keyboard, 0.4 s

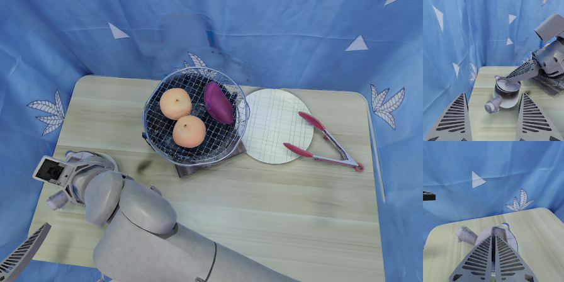R -368 541 95, -69 68 25, 34 0 94, 4. L -443 494 -29, 9 44 90, 100 0 -10, 118. Base. Camera 679, -5 95 30, 100 5 0

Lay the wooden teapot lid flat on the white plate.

R> d1 r1 s2 x4 L> z2
